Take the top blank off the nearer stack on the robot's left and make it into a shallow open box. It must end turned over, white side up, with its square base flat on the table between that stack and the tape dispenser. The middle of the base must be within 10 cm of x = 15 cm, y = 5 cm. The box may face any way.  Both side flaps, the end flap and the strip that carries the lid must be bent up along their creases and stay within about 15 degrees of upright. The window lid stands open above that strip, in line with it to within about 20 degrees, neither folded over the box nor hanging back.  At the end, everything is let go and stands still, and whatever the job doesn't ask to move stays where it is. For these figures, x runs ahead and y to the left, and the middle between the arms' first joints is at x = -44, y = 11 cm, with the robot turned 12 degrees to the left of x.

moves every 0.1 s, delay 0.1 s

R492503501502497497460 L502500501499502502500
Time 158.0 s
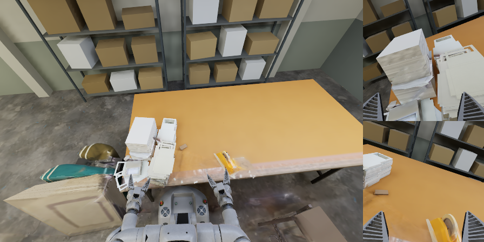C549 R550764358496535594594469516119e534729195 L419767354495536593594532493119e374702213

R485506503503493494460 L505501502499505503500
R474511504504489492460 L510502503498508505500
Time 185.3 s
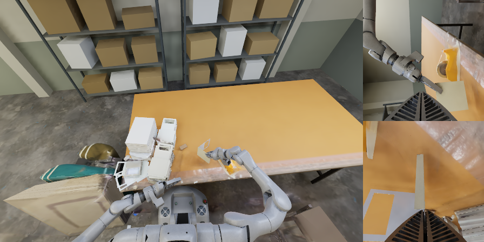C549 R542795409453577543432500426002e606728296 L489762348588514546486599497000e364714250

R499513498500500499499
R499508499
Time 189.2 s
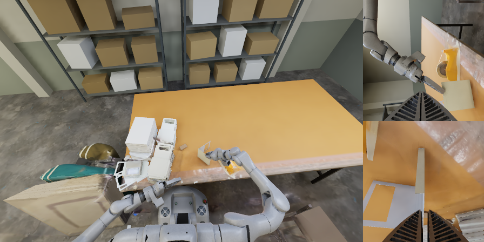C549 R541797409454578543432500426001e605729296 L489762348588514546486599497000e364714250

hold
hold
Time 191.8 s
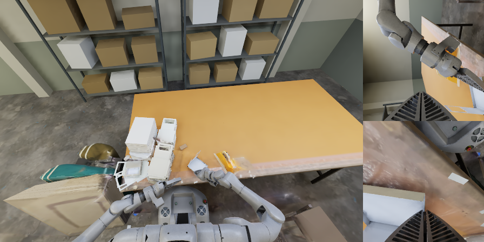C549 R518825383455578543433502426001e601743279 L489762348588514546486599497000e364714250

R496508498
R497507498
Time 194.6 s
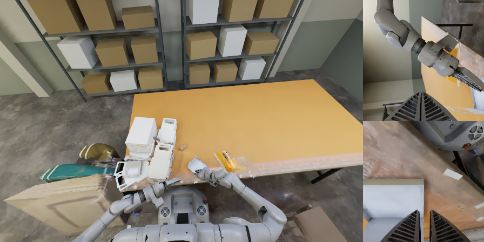C549 R518816381453577543433500426015e605738278 L489762348588514546486599497000e364714250

R522461478
R523466477
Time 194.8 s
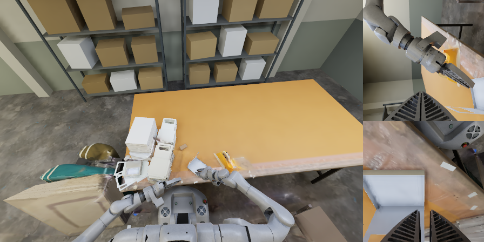C549 R522806378453577543432500426015e610730276 L489762348588514546486599497000e364714250

R521471477e516466479
R513489483e505488484
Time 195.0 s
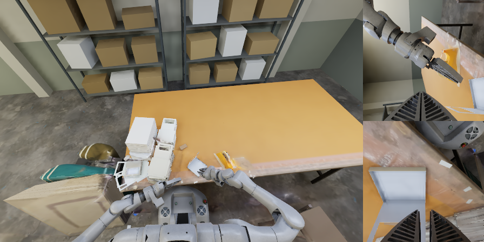C549 R527796378454576546432504426015e614723273 L489762348588514546486599497000e364714250

R503511479495500500500
R499506492
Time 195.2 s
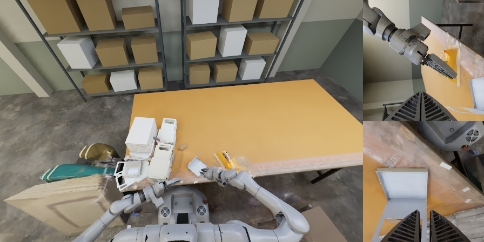C549 R528799373454578543433501426015e614722271 L489762348588514546486599497000e364714250

R499500498
hold
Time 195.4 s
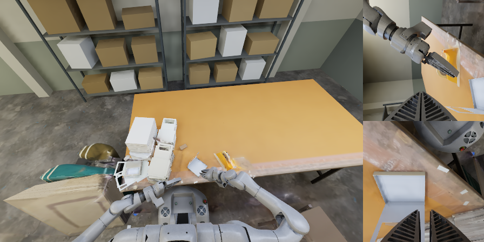C549 R528799372454578543432501426015e614722271 L489762348588514546486599497000e364714250

hold
hold
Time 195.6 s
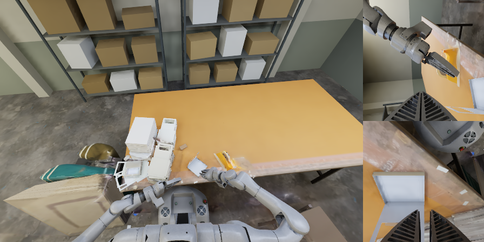C549 R528799372454578543432501426015e614722271 L489762348588514546486599497000e364714250

hold
hold
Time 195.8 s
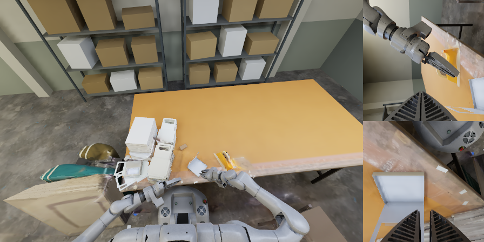C549 R528799372454578543432500426015e614722271 L489762348588514546486599497000e364714250

hold
hold
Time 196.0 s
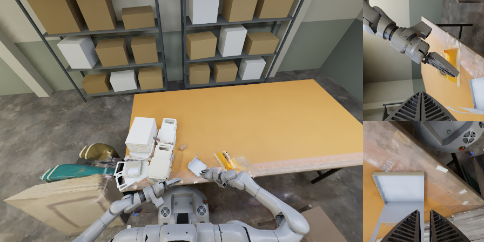C549 R528799372454578543432500426015e614722271 L489762348588514546486599497000e364714250

hold
hold
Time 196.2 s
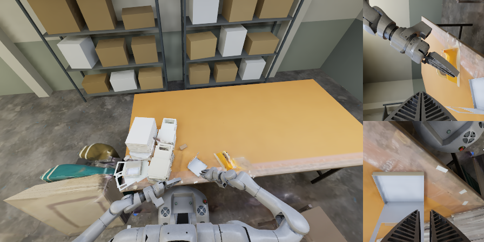C549 R528799372454578543432500426015e614722271 L489762348588514546486599497000e364714250

hold
hold
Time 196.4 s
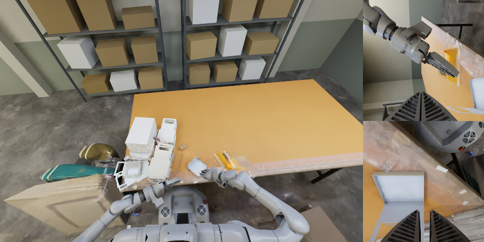C549 R528799372454578543432500426015e614722271 L489762348588514546486599497000e364714250

hold
hold
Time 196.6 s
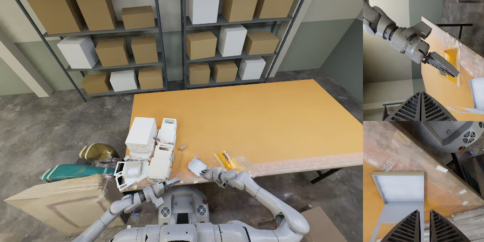C549 R528799372454578543432500426015e614722271 L489762348588514546486599497000e364714250

hold
hold
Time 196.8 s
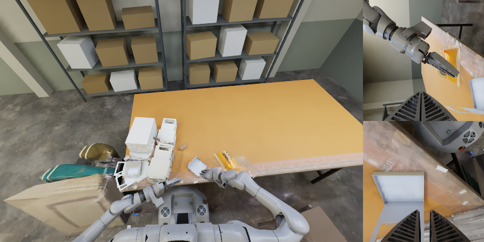C549 R528799372454578543432500426015e614722271 L489762348588514546486599497000e364714250

done
